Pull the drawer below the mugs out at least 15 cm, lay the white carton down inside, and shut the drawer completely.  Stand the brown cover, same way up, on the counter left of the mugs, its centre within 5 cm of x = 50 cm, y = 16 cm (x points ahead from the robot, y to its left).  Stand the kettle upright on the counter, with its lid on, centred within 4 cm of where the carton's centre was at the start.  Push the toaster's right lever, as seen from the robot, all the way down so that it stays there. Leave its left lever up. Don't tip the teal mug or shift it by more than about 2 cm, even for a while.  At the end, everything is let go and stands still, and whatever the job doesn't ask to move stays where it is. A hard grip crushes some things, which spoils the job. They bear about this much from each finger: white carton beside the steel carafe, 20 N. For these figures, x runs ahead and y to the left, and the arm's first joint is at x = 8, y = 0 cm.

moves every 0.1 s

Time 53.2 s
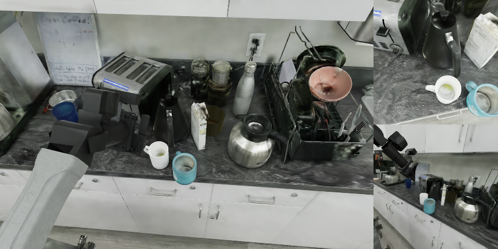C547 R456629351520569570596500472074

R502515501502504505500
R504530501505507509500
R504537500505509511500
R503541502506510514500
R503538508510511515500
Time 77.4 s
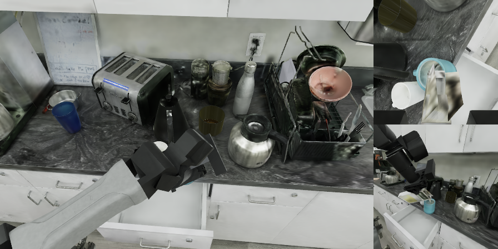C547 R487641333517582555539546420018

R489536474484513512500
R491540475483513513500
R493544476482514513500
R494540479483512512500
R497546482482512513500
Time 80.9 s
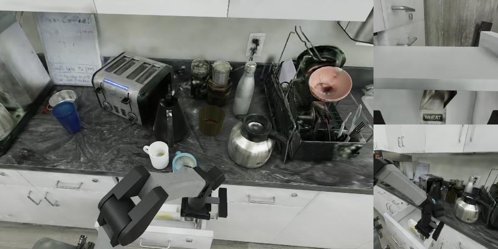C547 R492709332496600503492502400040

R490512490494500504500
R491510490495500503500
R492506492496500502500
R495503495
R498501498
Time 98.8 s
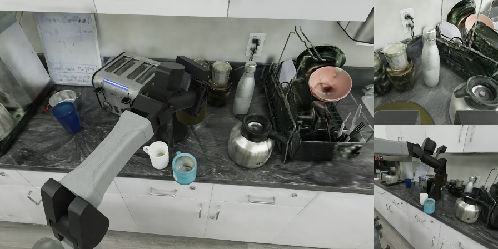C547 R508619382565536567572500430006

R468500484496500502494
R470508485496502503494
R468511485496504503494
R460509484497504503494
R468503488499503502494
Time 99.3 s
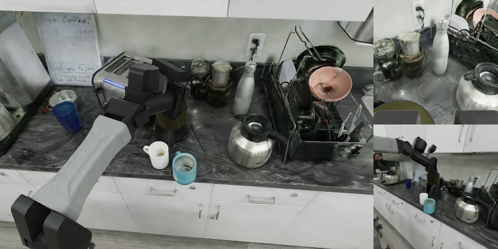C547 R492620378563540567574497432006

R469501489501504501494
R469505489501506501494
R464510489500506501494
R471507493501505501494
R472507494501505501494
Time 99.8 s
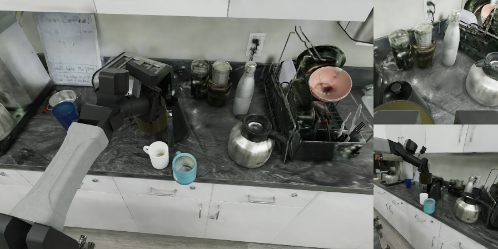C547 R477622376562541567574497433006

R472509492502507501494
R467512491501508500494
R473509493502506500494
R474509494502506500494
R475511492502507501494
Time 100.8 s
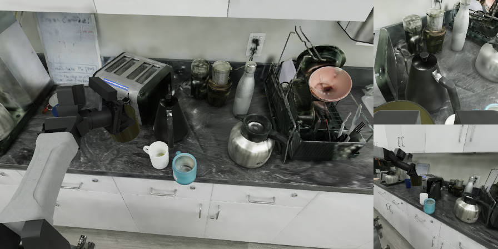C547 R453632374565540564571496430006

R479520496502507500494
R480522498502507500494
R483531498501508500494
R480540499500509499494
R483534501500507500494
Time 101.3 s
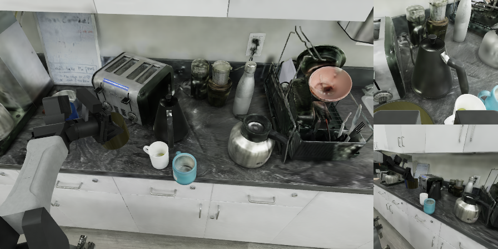C547 R442640372567540563569497428006

R483533503501507500494
R484532502503508500494
R483536501503508499494
R484540501502506499494
R490536501502506499494
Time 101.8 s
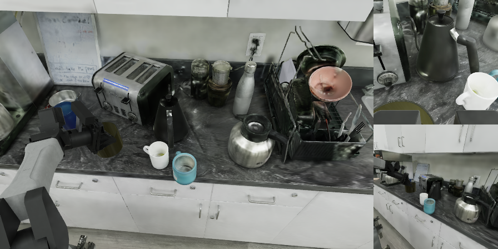C547 R433655373569541560567496426006

R497528502503506499494
R500521503504505499494
R500517503504504499494
R500516502503503499494
R499512503503503499494
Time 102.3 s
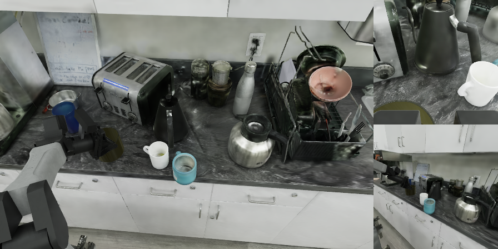C547 R433661373570541559565497424006

R500513502502503498494
R500513502502503498494
R500515501501503498494
R501516501501503498494
R500514501501503498494
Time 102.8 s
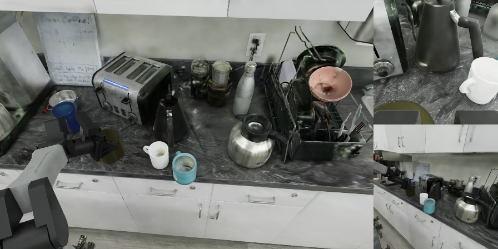C547 R433664373570540559565497424006

R501511501501502498528
R501508501501502499528
R501506500501502499524
R501507499
R501507498499502498500
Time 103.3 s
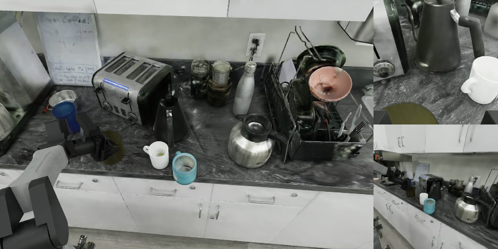C547 R433665374571539559564499423034

R501508498499502498500
R501507498
R500506498
R500502499
hold
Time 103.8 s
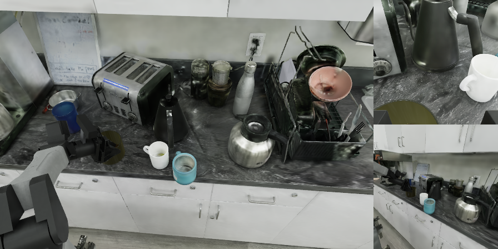C547 R433667373572539558563498422034

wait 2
R499491499
R498481498
R497472498
R497463499
R504460499500502499500
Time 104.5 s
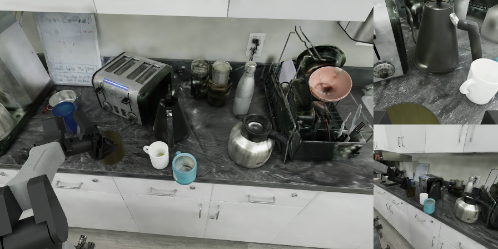C547 R431662373572539557563496423034

R511459498499504497500
R526469501496508494500
R538481503493511490500
R544493504491512489500
R547501504488512488506
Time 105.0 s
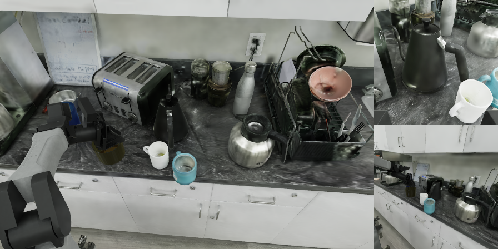C547 R441654376581535548554490416035

R545498505487511487506
R541492507490510488500
R542491507490511488500
R541493506490511488500
R538495506491510489500
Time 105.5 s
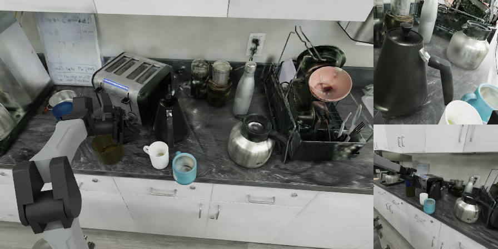C547 R456656380591528531538474412040

R528496502492507491500
R522496502493506492500
R519494504496506493500
R518495506497506494500
R518496504497505495500
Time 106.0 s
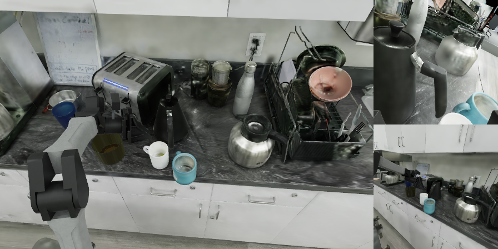C547 R463658381595522522529464411040

R517496502497505495500
R515495502497504496500
R513495504499503496500
R513495505499503496500
R513496505499503496500
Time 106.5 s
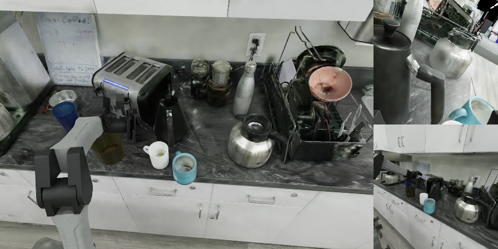C547 R467658382597518518524459412040

R511497503499503497500
R508497503
R505495502
R505493503
R505493503
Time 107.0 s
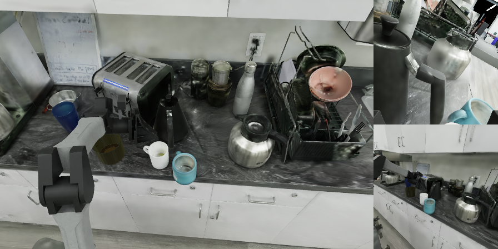C547 R469659382597516516522458412040

R504493503
R504494502
R503497501
hold
hold
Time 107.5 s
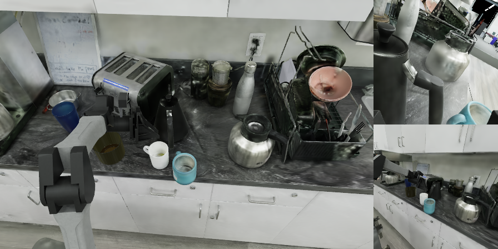C547 R470658382598516515521458412040

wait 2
R506502501500501501500
R513503502500502500500
R519504502501503500500
R522505502501503501500
R522507502500503501500
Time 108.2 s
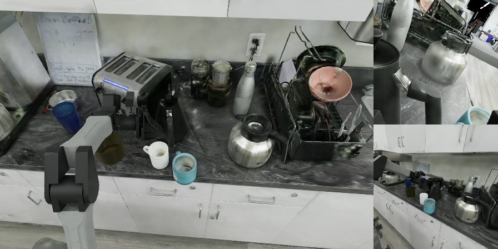C547 R476657383598515511516460410040

R522510502499502501500
R523512504499502501500
R524512504500502501500
R516512504499501502460
R507510503499499502460
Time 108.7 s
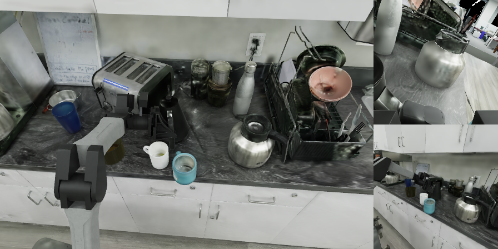C547 R485659383599514506511461409023

R500507502498498502475
R499506501498498502480
R499506501498498502480
R499506501498498502480
R500501502498498502490
R501496503498498502490
R503491504498498502490
R503486505
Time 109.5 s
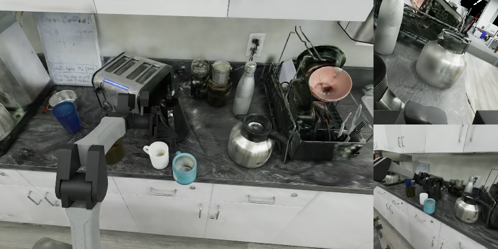C547 R486659384599515506512460409021

R503482504
R503478504
R503475503
R504472503
R502474502504500499490
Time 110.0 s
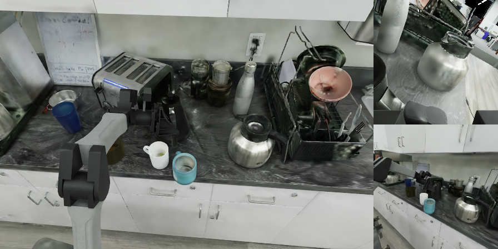C547 R488657386598518507515455412021

R501476501505501498490
R500478500506502498490
R500478500506502498490
R500478500506502498490
R500478500507502498490
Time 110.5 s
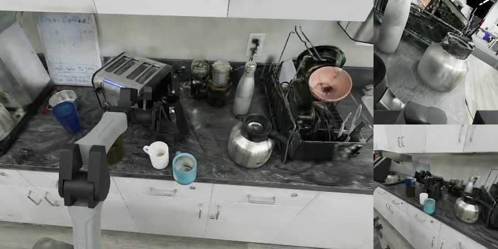C547 R488656386598519508516453413021

R500480500507502498490
R501481501508502497490
R501482501508502497490
R501483501508502498490
R501484501508502498490
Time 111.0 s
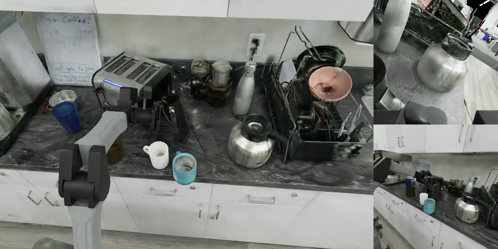C547 R488656386598519508516452414021

R501484501508502498490
R501485500508502498490
R501485500508502498490
R501485501508502498490
R501487501507501498490
R500490501506501499490
R500494501504501500490
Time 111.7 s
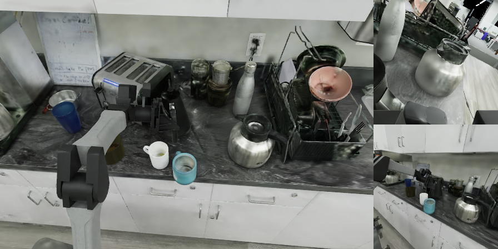C547 R488651386598516507513458410021

hold
R500505500
R499508499497499501490
R499509498496499501490
R500509498496499501490
R500509498496499501490
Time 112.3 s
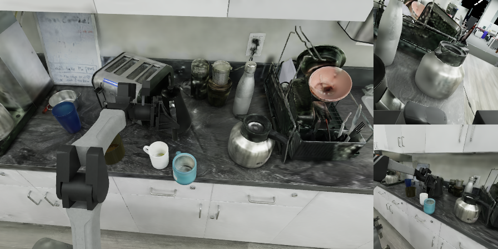C547 R488650386599515507512461409021

R500508499496499501490
R499508499497499501490
R499508500497499500490
R499507500
R500504501
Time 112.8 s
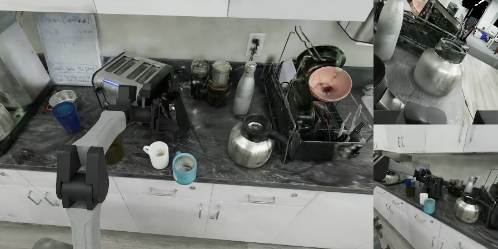C547 R488652385599516506513457410021

R500499503
R500497504
R500498504
R500498503
R500499502
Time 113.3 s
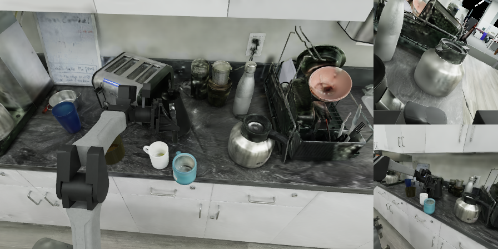C547 R488652385599515507513458410021

hold
hold
hold
hold
R510500502500498501490
R519499502500497501490
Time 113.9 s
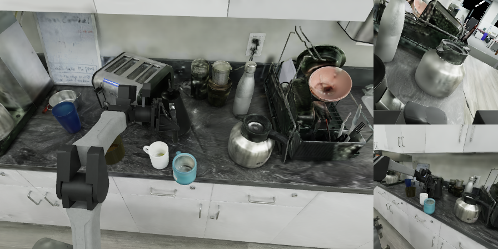C547 R489652386598516508514458410021

R528499502500495501490
R534495500500494500490
R535489499502492500490
R533483500504490499490
R529480502506487499490
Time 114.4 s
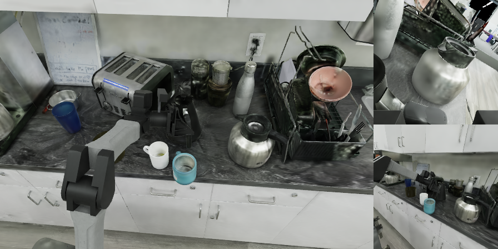C547 R502656383598518512519454413021

R528482503505485499490
R528484504505483499490
R528485504505482499490
R528485503505481499490
R528484503506480499490
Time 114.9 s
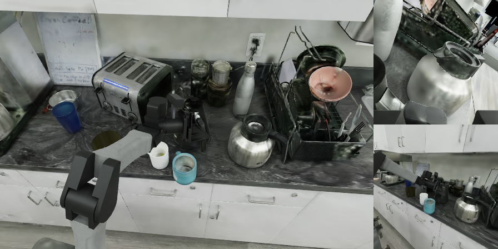C547 R514656379595520525531454417021

R527483504507479499490
R526482505507479499490
R520487508507480498490
R514492510507481498490
R505499513507484498490
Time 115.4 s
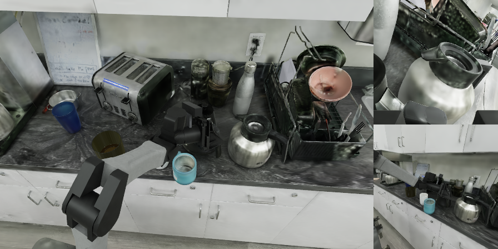C547 R526657374590522536543456421021

R499502515507487498490
R495505515505490498490
R494503514504491498490
R495506513503492499490
R495508512502493499490
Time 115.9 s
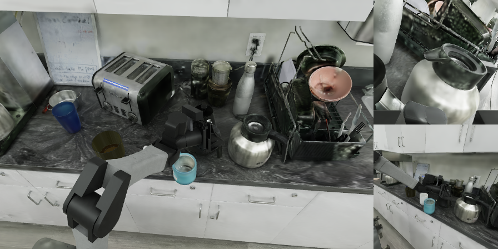C547 R526658375589519542546459422021

R496511512502494499490
R496513512502494500490
R496516512501494500490
R496517512501494500490
R496517512501494500490
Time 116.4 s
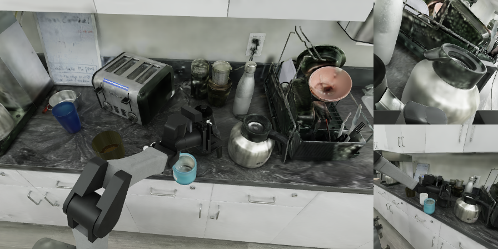C547 R526659375589518542546459421021

R496516512500494501490
R496516513500494501490
R496516513500494501490
R496516513500494501490
R496514511499494501490
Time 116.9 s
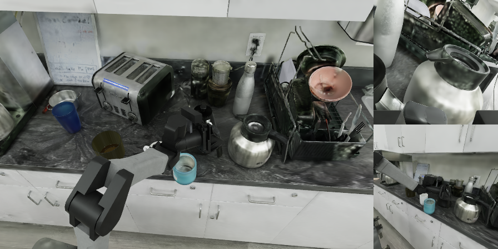C547 R527659376588516544547461421021

R496513507498495501490
R496512504497497502490
R496512502497498502490
R497512500497499502490
R497512500497499503490
